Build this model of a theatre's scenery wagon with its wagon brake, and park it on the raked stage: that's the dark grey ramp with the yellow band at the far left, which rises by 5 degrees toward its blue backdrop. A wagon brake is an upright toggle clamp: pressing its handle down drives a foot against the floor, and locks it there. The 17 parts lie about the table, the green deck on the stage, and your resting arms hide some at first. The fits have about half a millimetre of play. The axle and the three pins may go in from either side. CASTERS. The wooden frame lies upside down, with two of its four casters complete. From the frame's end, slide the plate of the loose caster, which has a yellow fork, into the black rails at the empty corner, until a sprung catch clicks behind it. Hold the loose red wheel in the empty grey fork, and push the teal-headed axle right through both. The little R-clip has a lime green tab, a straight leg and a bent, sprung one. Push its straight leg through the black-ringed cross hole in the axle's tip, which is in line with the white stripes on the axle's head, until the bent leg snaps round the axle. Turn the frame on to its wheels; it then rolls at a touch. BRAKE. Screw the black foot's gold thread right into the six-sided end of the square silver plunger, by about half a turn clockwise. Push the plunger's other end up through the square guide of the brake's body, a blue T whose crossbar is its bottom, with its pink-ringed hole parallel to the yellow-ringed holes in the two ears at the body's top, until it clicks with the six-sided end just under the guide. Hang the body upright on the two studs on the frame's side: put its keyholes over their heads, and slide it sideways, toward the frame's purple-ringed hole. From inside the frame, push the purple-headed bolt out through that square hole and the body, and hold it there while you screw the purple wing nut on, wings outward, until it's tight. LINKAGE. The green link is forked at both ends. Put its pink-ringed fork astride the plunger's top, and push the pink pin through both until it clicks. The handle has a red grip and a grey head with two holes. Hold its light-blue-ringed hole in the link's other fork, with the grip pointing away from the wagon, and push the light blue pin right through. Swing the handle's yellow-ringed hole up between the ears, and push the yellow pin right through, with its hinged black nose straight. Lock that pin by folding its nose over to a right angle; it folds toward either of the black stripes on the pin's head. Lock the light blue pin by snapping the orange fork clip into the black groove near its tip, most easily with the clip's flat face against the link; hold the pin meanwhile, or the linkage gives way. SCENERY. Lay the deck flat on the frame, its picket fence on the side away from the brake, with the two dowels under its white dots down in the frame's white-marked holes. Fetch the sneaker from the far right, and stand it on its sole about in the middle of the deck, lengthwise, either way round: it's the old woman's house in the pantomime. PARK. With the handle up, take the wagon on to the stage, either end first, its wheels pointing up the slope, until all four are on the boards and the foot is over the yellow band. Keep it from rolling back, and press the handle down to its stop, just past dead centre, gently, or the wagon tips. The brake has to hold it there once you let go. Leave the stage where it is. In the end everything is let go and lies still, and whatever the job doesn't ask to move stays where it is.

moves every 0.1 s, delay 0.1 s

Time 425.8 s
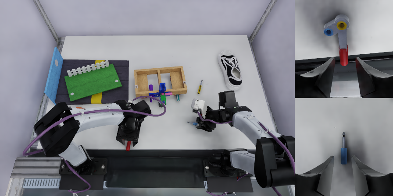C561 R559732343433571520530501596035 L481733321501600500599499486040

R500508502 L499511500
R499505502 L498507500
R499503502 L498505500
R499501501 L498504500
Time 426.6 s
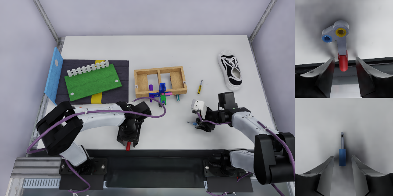C561 R559734344433571521530500595035 L481736321501600501599499487040

L498501500
hold
hold
hold
R500500500500500500465 L500500501500500500467
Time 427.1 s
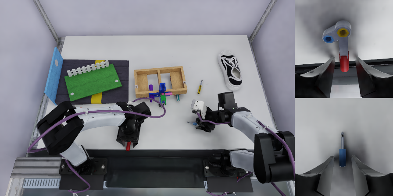C561 R559734344433571520530501595035 L481737321500600500599500487040

R500500500500500500465 L500500500500500500467
R500500500500500500477 L500500500500500500477
R500500500500500500490 L500500500500500500493
R500500500500500500490 L500500500500500500493
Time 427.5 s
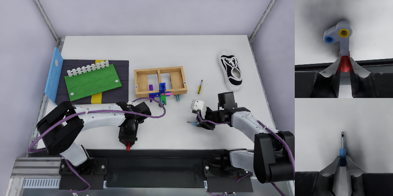C561 R559734344433571520530501595011 L481737321500600500599500487015

R500500500500500500490 L500500500500500500493
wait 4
L502485500500500498490
L504470501500500497490
L512465504501500488490
L522463507502500479490
L527468508502500473490
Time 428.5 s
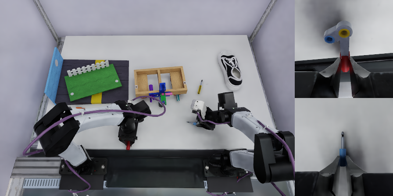C561 R559734344433571520530501595011 L481732322503600502599497488015

L530474507501501471490
L532480506501503470490
L534481506501504468490
L537479508502504466490
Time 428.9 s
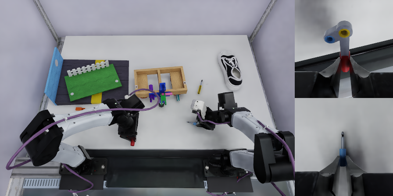C561 R559734344433571520530501595011 L487726324528596505596472492016

L539475509503504465490
L541473510504504464490
L542471511505504463490
L542469511505504462490
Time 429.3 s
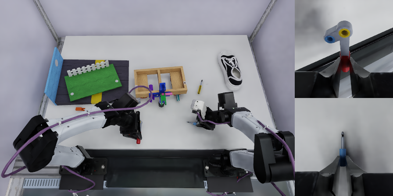C561 R559734344433571520530501595011 L494724326552585506586449491015

L542467512506503462490
R499487501 L542464512506503461490
R498474502501499500490 L543461513507503460490
R491463510505493502490 L542458514507503460490
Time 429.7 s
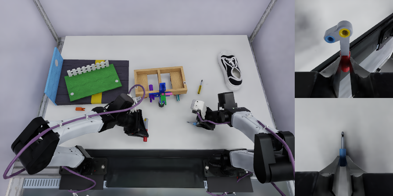C561 R560734343433571519530502595011 L502722328572569509569428491015

R484455520510488503490 L542457514507503460490
R484464518509488503490 L533462511507503468490
R479469517509484504490 L531461510507503468490
R475471517510481505490 L531457510509503466490
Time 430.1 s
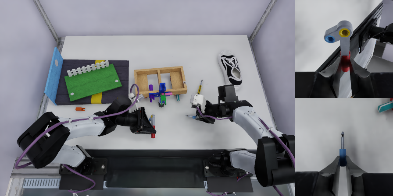C561 R557725348431570521524495597011 L509719331585551512552415492016

R470466523513478506490 L533458510509503464490
R469463526515477507490 L531458509509503464490
R475468520513481506490 L526455507510504468490
R477472515511483506490 L521453507511504470490
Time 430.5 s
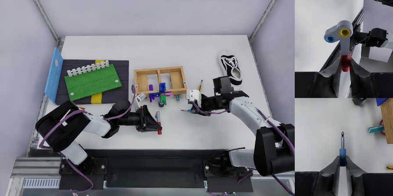C561 R551719355427567515509487599011 L516719335594532515533406493016

R478476510509485505490 L517455504512505474490
R478476509508486505490 L514462503511505478490
R480477509508488505490 L512468502510505481490
R483479508507490505490 L510468503510504483490
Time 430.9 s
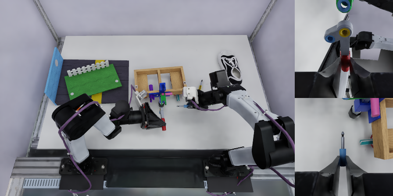C561 R546715358424564511498481598011 L520715338597516517518402490016

R484482505505492505490 L509471504510504486490
R483484503504494505490 L507473506510504488490
R482485501503495504490 L507475508509504489490
R482485502504496504490 L506480508508505491490
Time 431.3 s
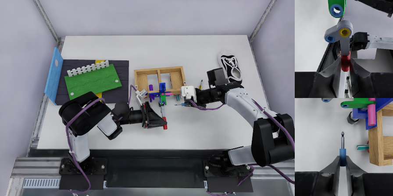C561 R544714359423564509493478597011 L521713338598510516512401489016

R483485504504497504490 L504482509508504492490
R487485505504498504490 L504481507508504493490
R491486505503499503490 L504480503508504493490
R493487505503499503490 L504481503508503493490
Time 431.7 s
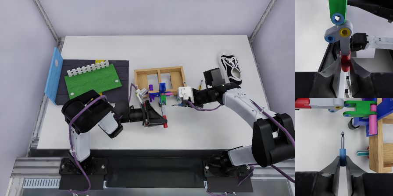C561 R541714359422563508492478597011 L521713340598509515510401488016

R494487504503499503490 L504481503508503493490
R494487505503498503490 L504481503508503493490
R494488504503498503490 L503483502507502494490
R494488504503498503490 L502489501505502496490
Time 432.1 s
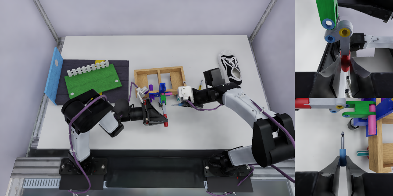C561 R541713359422562508492478597011 L522710341599505514507401485016

R495489503503498502490 L500495499503501498490
R496492501502498502490 L500498500
R497495500
R499498499
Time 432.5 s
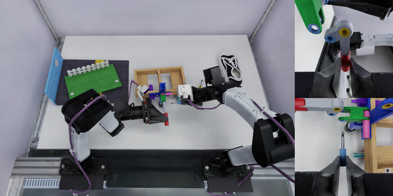C561 R539711360421561508491475597011 L522708341599501513504402481016

hold
hold
hold
hold
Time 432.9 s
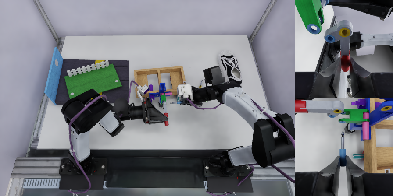C561 R539710360421560508491475596011 L522708341599501513504402481016

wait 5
R500501500 L500502502
R498501499 L500502503
R497501499 L501502505
R497501499 L501503505
